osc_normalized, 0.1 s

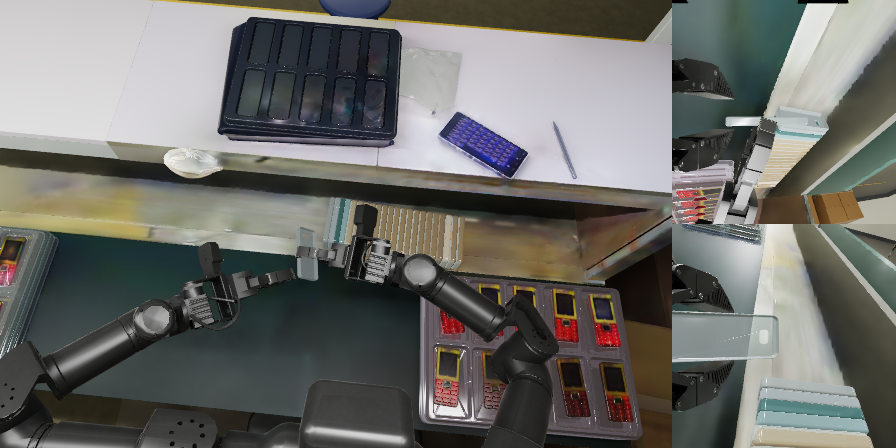R 476 124 96, 23 69 -69, 12 -72 -68, 60. L 401 172 132, 44 -60 -66, 11 -70 71, 39. Camera 59 33 1245, 41 2 -91, 10 -99 2

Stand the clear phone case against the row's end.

[0.018, 0.019, 0.000, 0.014, 0.001, -0.007, 0.16, -0.001, -0.002, -0.002, 0.000, 0.000, 0.000, 0.26]
